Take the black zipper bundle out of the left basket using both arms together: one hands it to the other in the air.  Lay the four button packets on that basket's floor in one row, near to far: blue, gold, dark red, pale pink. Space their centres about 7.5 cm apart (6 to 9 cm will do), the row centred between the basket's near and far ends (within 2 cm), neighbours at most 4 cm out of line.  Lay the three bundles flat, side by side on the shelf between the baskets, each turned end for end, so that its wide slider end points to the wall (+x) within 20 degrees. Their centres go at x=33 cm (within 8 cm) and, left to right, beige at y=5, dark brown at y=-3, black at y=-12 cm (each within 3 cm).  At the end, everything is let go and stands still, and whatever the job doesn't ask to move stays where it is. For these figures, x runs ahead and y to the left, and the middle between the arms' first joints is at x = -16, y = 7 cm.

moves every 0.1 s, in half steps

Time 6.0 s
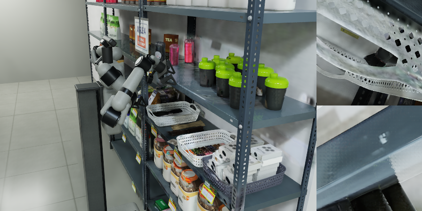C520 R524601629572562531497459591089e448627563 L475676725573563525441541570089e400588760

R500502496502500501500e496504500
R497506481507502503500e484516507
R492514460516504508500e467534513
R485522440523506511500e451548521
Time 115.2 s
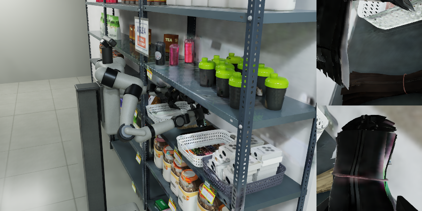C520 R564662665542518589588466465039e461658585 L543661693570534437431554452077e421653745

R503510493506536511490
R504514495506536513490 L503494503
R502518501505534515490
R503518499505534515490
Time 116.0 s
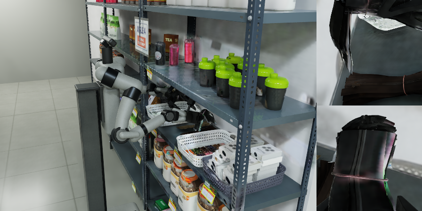C520 R567670662579527554559486421039e452667599 L542660693570534437431554453077e422651746

R507510498506534513490
R509508499506536513490 L501504503
R509504499505536510490
R508510497504534512490
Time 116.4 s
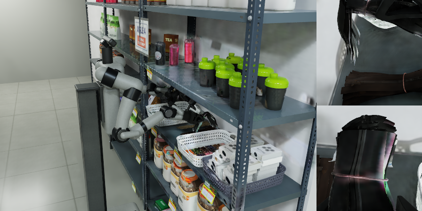C520 R568672661588533533537493407039e451671610 L543661693570535437430554453077e422650747

R504516495502532516490
R494532489498522521490e490510569
R484538487496512526490e485508559 Le504486512
R469554486494500532490 Le504486512
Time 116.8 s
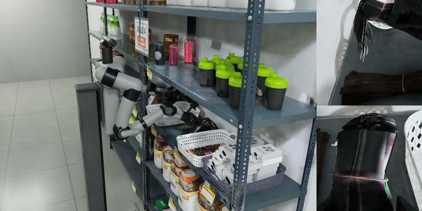C520 R567679659586547519524495403039e451672621 L543661693570534437430554452077e422649748

R464554482492492531490
R476534484495494519490
R478536491495494524490e502500512
R473548492494494532490e512500518
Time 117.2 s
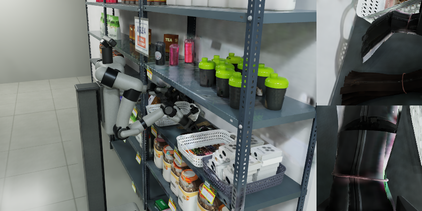C520 R560690655572567518529495404039e451672622 L542661693570535437430554453077e422648748

R478548496496498531490
R490540498497502525490
R493538502499500519490 Le505486510
R493540502499500514490 Le504486512
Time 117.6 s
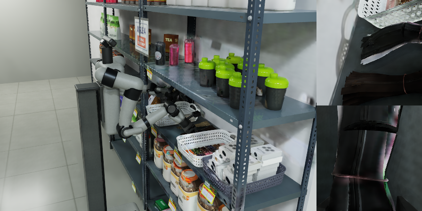C520 R558695654563576516528497404039e455672625 L543661693570534437431554452077e423647749

R491538501499500513490
R487536499500500511490
R486530499499498508520
R488524497500498506520
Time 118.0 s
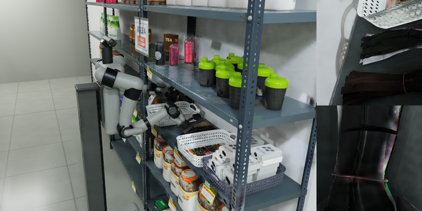C520 R557699654560579515528497404047e455672625 L543661693570535437431554453077e423647750

R496510500501498503518
R497506501
R497506501
R497506501
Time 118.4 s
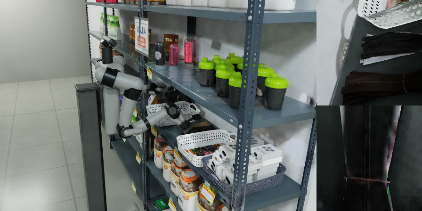C520 R557700654559579515528497404057e455672625 L543661693570534437431554453077e423647750

R498504499
R486482497
R476464495
R480462496
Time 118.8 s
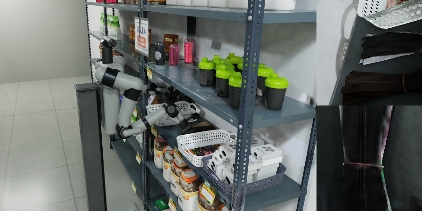C520 R554697653559580515528498404057e454672624 L543661693570535437431554453077e423646750

R481470499
R478476500 Le503490508
R483476500 Le503488510
R486480497
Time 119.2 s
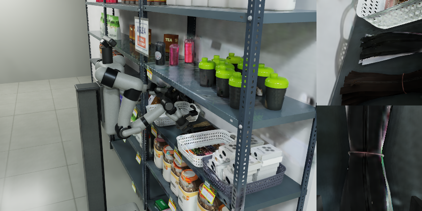C520 R551692652558580516529498404057e453672624 L542661693570535437430554453077e423645751

R487484499
R489488500
R492488499
R490486498
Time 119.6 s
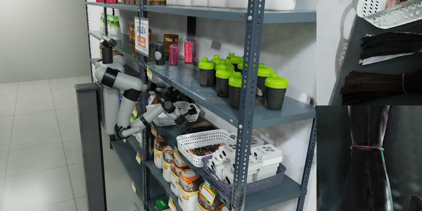C520 R550690652558580516529498404057e452672623 L542661693570535437430554453077e423645751

R490484498
R495486490
R500488496 Le503488508
R503490499 Le503490508
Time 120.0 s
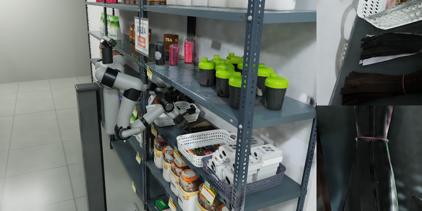C520 R547689652557580517529499404057e453672620 L542661693570534437430554452077e423644751

R505492498
R503492497
R503492497
R503494499
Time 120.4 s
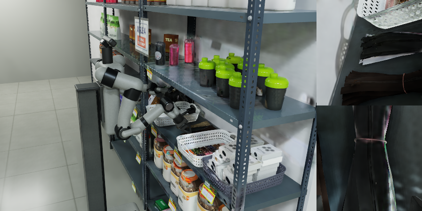C520 R547689652558580516529498404057e453672620 L542661693570535437430554453077e424644752

R503496499
hold
hold
hold
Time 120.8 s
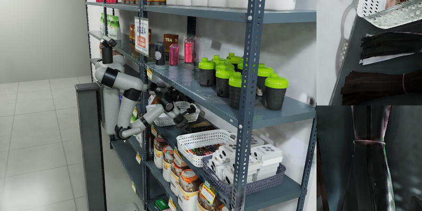C520 R548688652558580516529498404057e453672620 L543661693570535437430554453077e424644752

hold
hold
hold
hold
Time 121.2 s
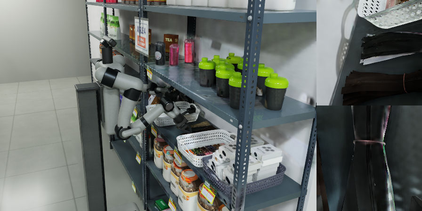C520 R548688652558580516529498404057e453672620 L543661693570535437431554453077e424644752

hold
hold
hold
hold
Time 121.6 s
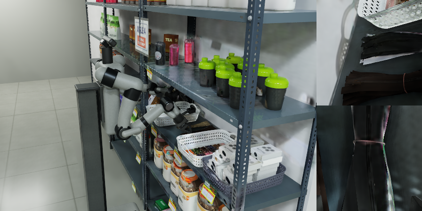C520 R548688652558580516529498404057e453672620 L543661693570535437431554453077e424644752

done
